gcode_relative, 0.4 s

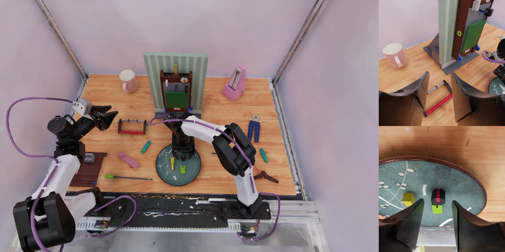R 230 -36 35, 0 0 -100, 3 -100 0, 46. L 333 253 254, 80 -60 3, -60 -80 0, 36. Camera -120 -49 917, 50 -1 -86, 1 -100 2

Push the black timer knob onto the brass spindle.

T1 G91 G1 X-0.1 Y0.1 Z-0.3 A0.0 B0.0 C0.0 S46.8
T2 G91 G1 X0.0 Y0.0 Z0.0 A0.0 B0.0 C0.0 S36.0
